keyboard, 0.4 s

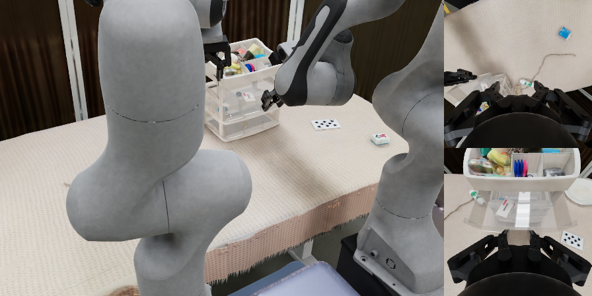R 145 589 1068, -33 81 49, 85 3 53, 42. L -54 463 969, -5 97 22, -98 -1 -20, 85. Camera 734, 0 57 82, 100 0 0

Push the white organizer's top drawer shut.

R> a19 r1 w31 i3 j2
